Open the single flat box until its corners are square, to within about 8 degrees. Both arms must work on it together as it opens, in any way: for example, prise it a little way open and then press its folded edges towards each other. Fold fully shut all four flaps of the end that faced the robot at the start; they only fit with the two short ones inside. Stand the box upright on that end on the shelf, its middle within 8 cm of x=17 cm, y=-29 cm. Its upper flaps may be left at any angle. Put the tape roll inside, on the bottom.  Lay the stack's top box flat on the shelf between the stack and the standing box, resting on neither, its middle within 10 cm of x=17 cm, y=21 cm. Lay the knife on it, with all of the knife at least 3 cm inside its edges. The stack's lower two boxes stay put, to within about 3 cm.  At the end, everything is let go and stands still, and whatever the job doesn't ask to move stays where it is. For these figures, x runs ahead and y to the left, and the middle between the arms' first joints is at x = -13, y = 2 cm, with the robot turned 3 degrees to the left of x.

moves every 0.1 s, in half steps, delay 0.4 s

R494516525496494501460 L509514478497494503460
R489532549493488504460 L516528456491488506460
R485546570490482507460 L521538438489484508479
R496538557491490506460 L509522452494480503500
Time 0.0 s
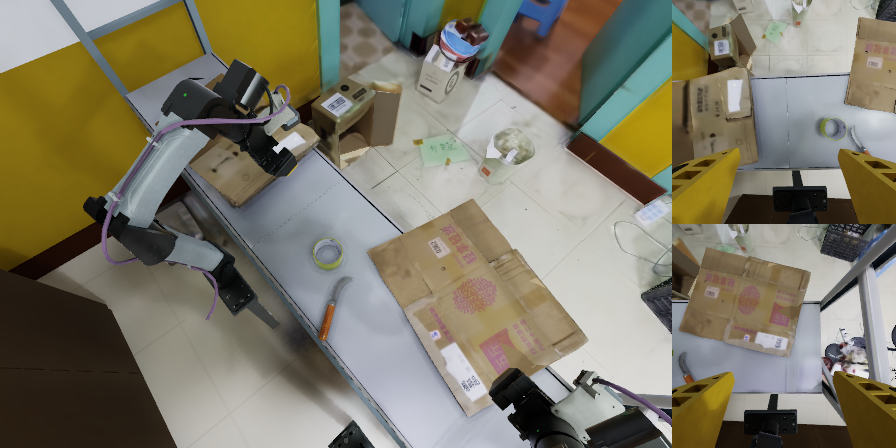C564 R582654241537587531566498425093 L468657369536588530564500423093

R500536555491492503460 L504518455497474503500
R498536558491492503477 L504520452496472504500
R492544569491488503495 L511528442494472506500
R496538557491492503500 L505524456496474504500
R498538555491492503500 L501526458494472506500
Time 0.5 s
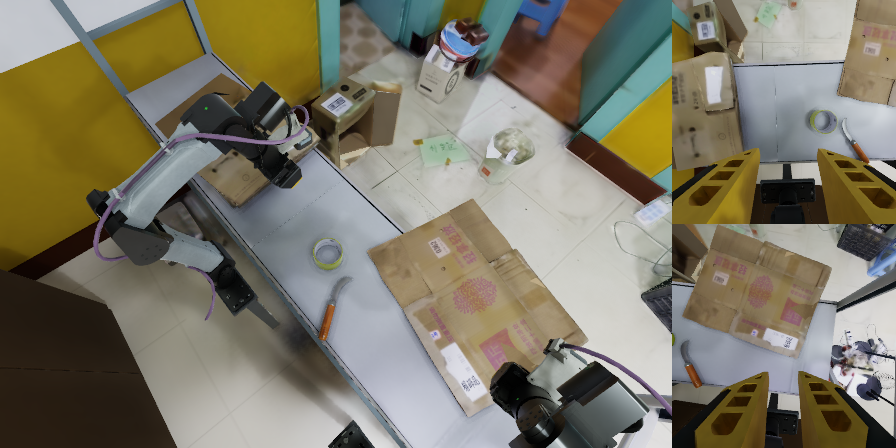C564 R578661252530591530575497434006 L473664359530592523566497425052

R497538561491492503500 L504526455494470506500
R492544572490488504500 L508532442493470507500
R495534558491490503500 L502526456494474506500
R496530559493490501500 L502530459494472508500
R497524564494490500500 L505534456493470510500
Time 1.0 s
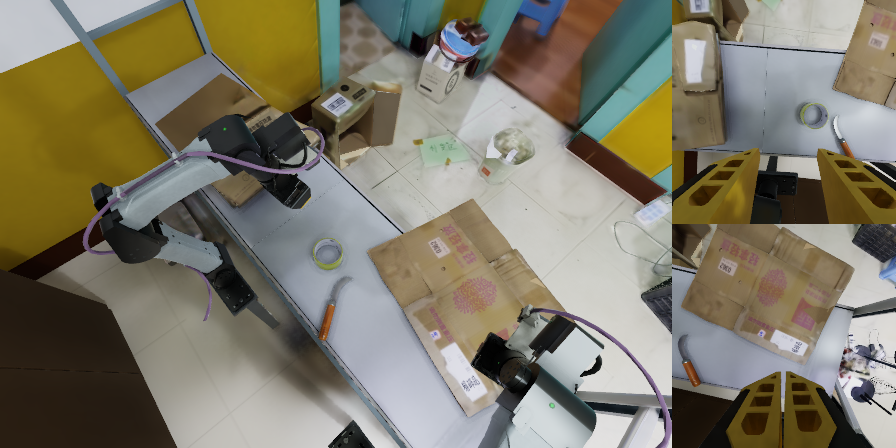C564 R575669264523594527582496442000 L478670348524595520573496431052

R493528576494486500500 L511544445490472513500
R496520565497490500500 L505538459493476513500
R497520564497490500500 L504538460494474511500
R497520566496490501500 L508538453494472511500
R493526579494486503500 L512544444493472513500
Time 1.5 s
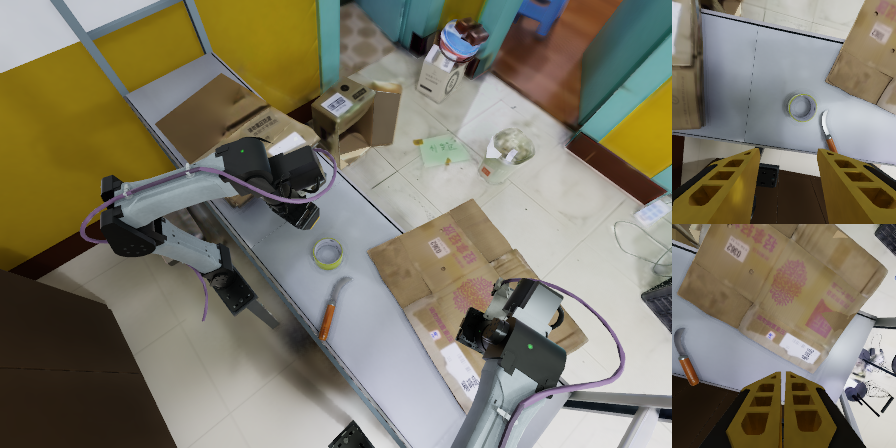C564 R572679276516597521588496452000 L481676335519597516579494439052

R492524564494488503500 L511536459494476511500
R489528561491486503500 L511536459493474510500
R488528562491484503500 L512536452491474508500
R485532573490482504500 L514544437488474511500
R482532551489484505500 L509540449490478510500
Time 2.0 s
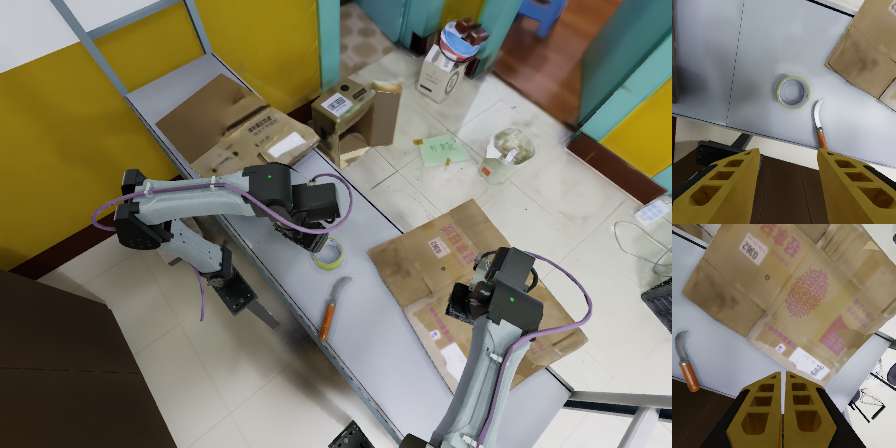C564 R570687289511598517592496461000 L485683325511599512586497449052

R481536546487484507500 L509540446488478511500
R479538545486482508500 L511540442487476510500
R478544558486478508500 L513546430484476512500
R477540542486482508500 L508538445487480512500
R473550532484480507500 L507542449488482511500
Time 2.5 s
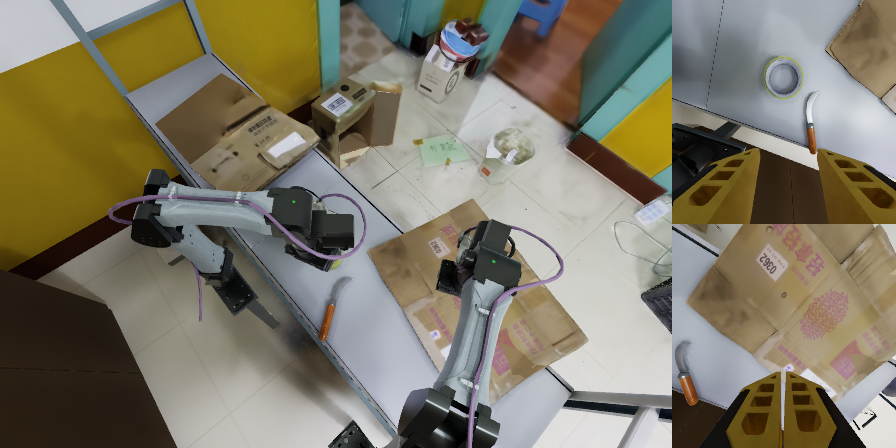C564 R569694302509599515595496469000 L489690316507599509591497459052

R474552531487480507500 L508548451490484510500
R475558541489478505500 L509556444490486510500
R477552534490482504500 L505550453493488510500
R478550526490482504500 L505546462494490508500
R480540519493484504500 L502542470496492507500
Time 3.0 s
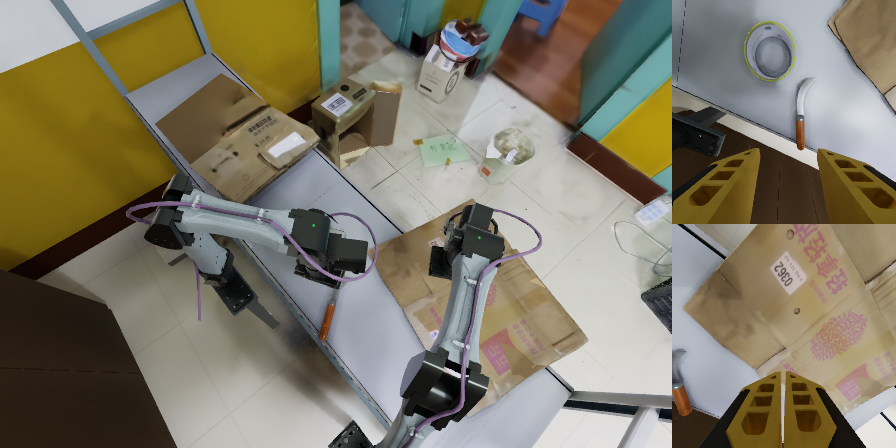C564 R567702314506599512598496479000 L493697305503600503595498468052

R487534521496486504500 L500542475498494507500
R486532520496488504500 L496540479498496507500
R486530520497488503500 L495532480498496507500
R484528515497490503500 L493528484498496507500
R484524512497490503500 L492526486500496508500
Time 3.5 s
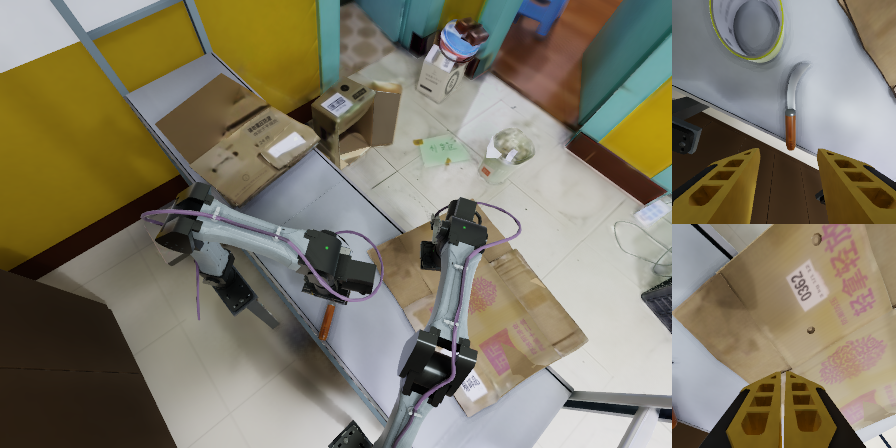C564 R565711320505599509599496489000 L497705298502600501596498471052

R487524512497492503500 L488526487498498510500
R487526515497492503500 L488526487500498511500
R488524517497492503500 L486526488500498511500
R488520514497492503500 L486522488501498510500
R489514508497494503500 L483516491500498508500
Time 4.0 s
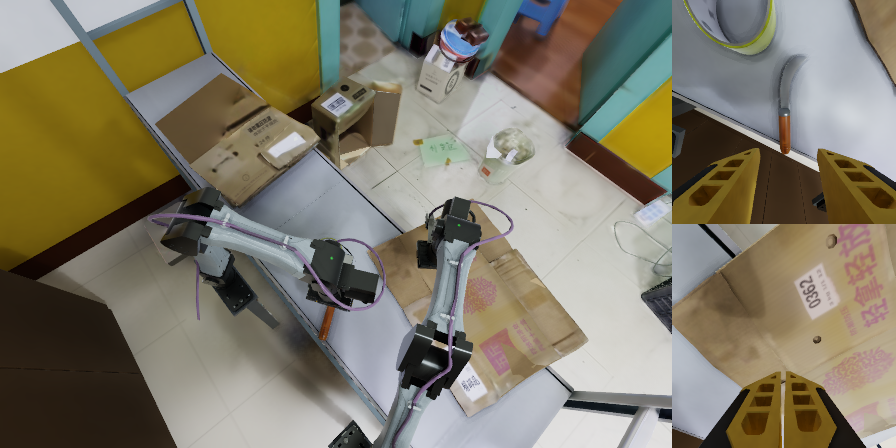C564 R564715322504600508600496493000 L499709296503600500596497472052

R489510503497496503500 L482514495500498508500
R490508501 L480512497500498511500
R490508501 L482510498501498510500
R489508500496496504500 L482510498501498510500
R492508500 L482508498501500510500
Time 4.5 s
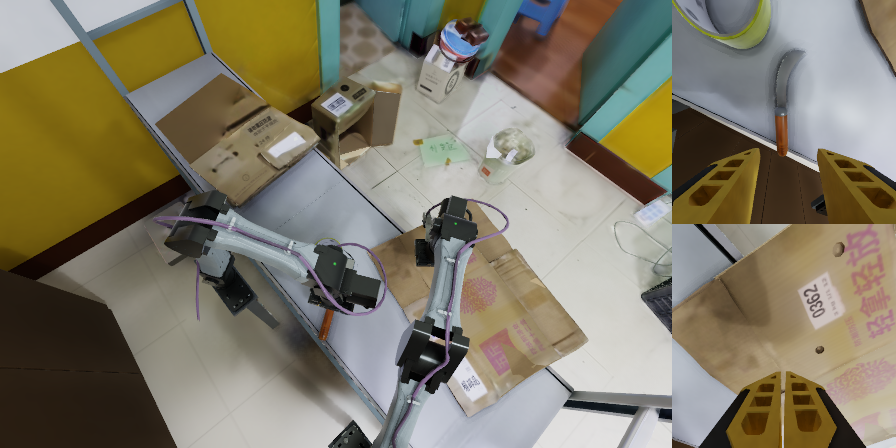C564 R564717325505600509600496495000 L499711294503600500596497473052

R490508496496498504500 L483508500500500508500
R490506490496498504500 L484506501500500508500
R494502491 L486502503501500507500
R496502493 L490500501
R497502491 L494500503
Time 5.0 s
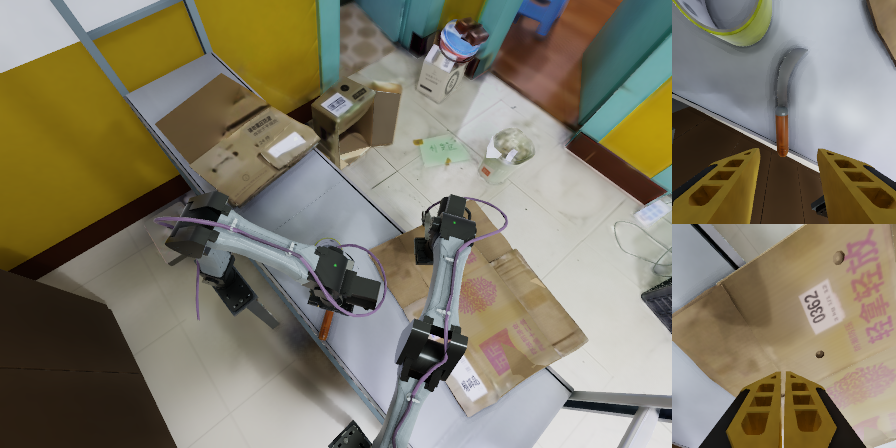C564 R564718326504599509600496496000 L499712294502600500596498473052

R499502493
R500502494
R501496499
R501494501
R501494501
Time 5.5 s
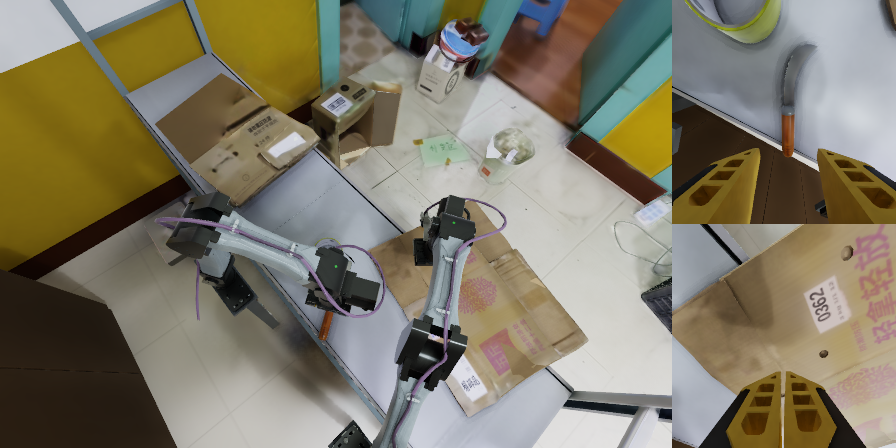C564 R563719325503600508600498497000 L497712294498600500596502473052

R501494501
R501494501
R501494501
R501494501
R501518501497502500500 L499524490
R500540500493500501500 L497548483
R501540499493500501500 L499546482
R500550500491500503500 L509548480
R500556500491502503500 L519542479496498490500
R501556501491502503500 L517540481496498490500
